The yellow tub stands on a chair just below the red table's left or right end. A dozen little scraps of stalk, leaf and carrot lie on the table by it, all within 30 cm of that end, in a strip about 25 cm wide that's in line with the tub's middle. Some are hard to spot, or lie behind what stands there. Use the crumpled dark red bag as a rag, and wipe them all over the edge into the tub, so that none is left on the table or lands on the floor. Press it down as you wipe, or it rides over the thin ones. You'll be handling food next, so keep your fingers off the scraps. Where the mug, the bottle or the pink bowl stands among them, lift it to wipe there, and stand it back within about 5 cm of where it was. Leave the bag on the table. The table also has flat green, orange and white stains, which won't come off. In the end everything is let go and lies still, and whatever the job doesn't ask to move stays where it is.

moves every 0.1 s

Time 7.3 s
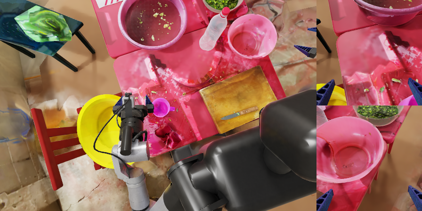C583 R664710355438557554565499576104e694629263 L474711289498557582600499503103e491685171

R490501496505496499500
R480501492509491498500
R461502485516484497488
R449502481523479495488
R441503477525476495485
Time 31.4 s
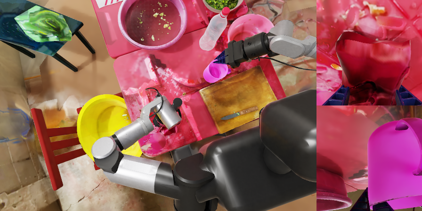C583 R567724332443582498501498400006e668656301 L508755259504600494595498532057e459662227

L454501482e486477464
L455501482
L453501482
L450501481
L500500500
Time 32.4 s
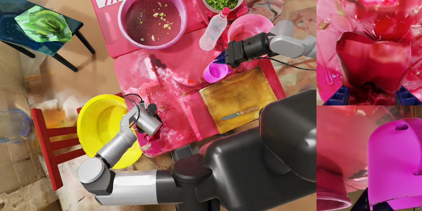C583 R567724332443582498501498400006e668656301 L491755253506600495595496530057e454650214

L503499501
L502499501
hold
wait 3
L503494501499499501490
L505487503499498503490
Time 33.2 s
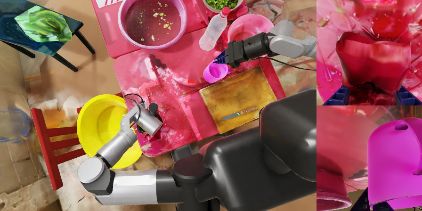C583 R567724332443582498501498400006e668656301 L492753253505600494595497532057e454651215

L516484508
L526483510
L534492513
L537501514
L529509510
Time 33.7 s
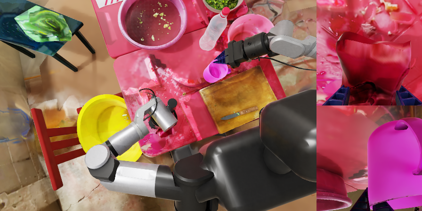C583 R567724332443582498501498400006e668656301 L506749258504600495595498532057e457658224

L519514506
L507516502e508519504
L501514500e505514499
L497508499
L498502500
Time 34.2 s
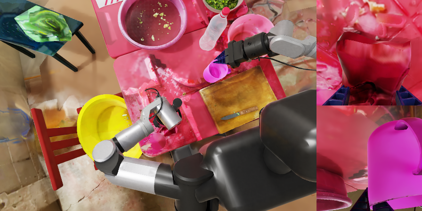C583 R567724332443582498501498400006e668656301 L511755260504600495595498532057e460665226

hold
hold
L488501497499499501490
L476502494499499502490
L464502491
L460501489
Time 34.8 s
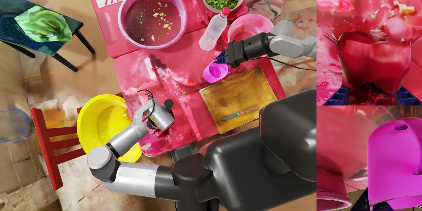C583 R567724332443582498501498400006e668656301 L501755257503600494595499532057e457660221

L456501488
L457501489
L459501489
L461501490
L465500490e498488485
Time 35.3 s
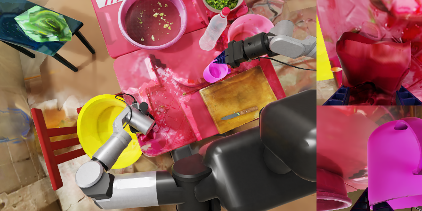C583 R567724332443582498501498400006e668656301 L481755252503600494595499532057e454648211

L467500490e499490486
L472500490
L473500490
L470495489
L465490488
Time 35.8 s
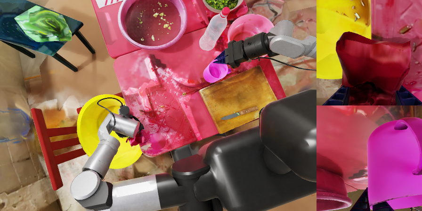C583 R567724332443582498501498400006e668656301 L468754248504600494595499532057e454641206

L467482490
L473477491
L485485496
L494496498
hold
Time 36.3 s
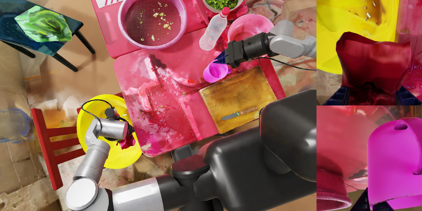C583 R567724332443582498501498400006e668656301 L457747244503600494595500533057e454632204

hold
L514500498
L527500496
L546501493
L557501491
R490501493500499499496 L562501491
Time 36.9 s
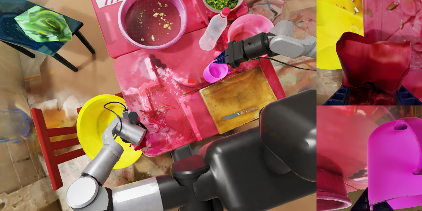C583 R566724331443582498501498400006e666657301 L476747242502600494594500534057e454635204

R480502487500498499496 L557501492
R463502475500495499496 L540506494
R455503470500495499496 L525511496
R449502465500494499496 L510516497
R450504466500494498496 L505519497
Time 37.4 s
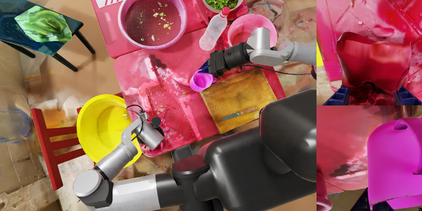C583 R546726318445584494507497400006e652662307 L492752241503600494595499532057e454645206

R448503466501494499496 L499512498499499500540
R450504468501495498496 L499504498499499500540e501506497
R451505468500495498496 L499501500500500500535e501504496
R450505469501495498496 L499501500500500500514
R451506470501496498496 L498488500
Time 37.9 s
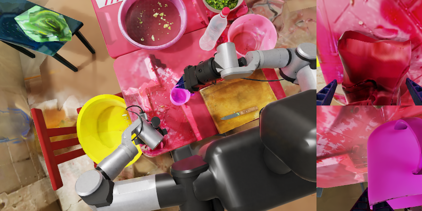C583 R518729300448585489516497401006e626668310 L492753240503600493594499533097e454647205

R450505469501496498496e444508491 L499475500
R455507472501496498496 L496465504
R458508474500496498496 L492461507502501501500
R475518487 L481458516506501502500
R489525496 L474456522508501503500
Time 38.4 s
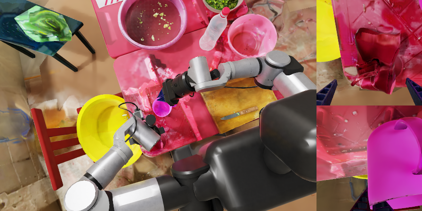C583 R499732287451586486523497403006e604671304 L488737242503600496594499533097e454630204

R499525503 L467456524509500504500
R500518500 L466457524509500504500
R501509501 L456467517512500506500
R501504501e500494504 L449476510515500506500
Re499492505 L453501486513499505500e525465496
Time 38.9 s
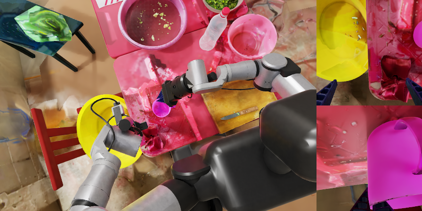C583 R498740287451586486522497403006e603673303 L465718253494598521595499531097e467599198

R502501503 L458522474512499506500e508490496
R502501503 L473528468507498503500
R502501502 L482522477505499501500
R501501502 L491511489
R501501502 L497503496
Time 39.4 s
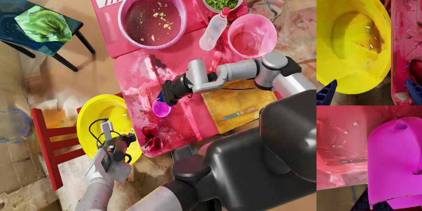C583 R498740288451586486522497402006e603672303 L454727243490594532595500532097e468600194

hold
hold
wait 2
R500500500500500500534
R500500500500500500534
R499499499500500500524
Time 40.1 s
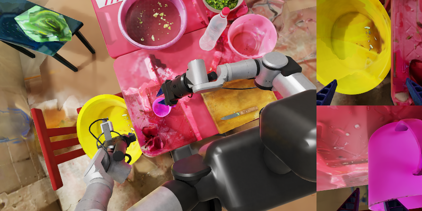C583 R499740288452587487522497402035e603671304 L454727243490594532595500532097e468600194

R499499499500500500506
hold
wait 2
R499488499
R500478500
R505463502
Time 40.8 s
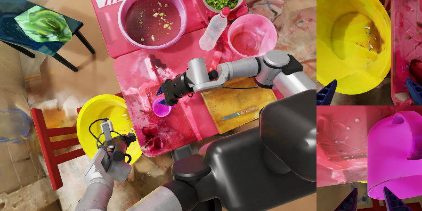C583 R500734288452587487522497402038e604669305 L454727243490594532595500532097e468600194

R512455505
R525459509
R536468511
R533480510
R524485506
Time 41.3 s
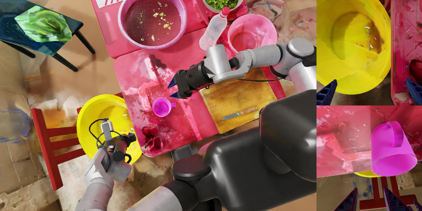C583 R513718294452587488521498402038e616662312 L454727243490594532595500532097e468600194

R513493501
R504498500
R500500498
hold
hold
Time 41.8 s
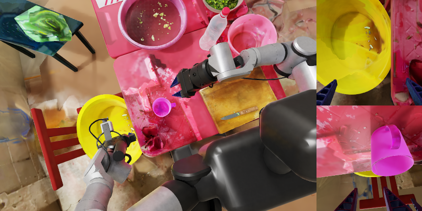C583 R515717294452587488522498402038e619661313 L454727243490594532595500532097e468600194

hold
hold
hold
hold
hold
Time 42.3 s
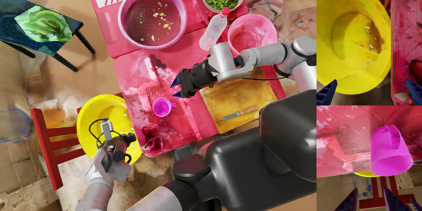C583 R515717294452587487522498402038e619661313 L454727243490594532595500532097e468600194

hold
hold
hold
hold
hold
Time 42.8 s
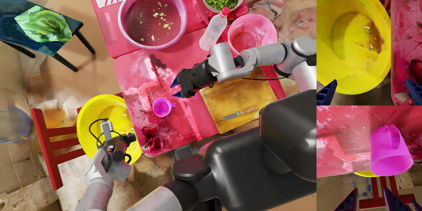C583 R515717294452587487522498402038e619661313 L454727243490594532595500532097e468600194

done
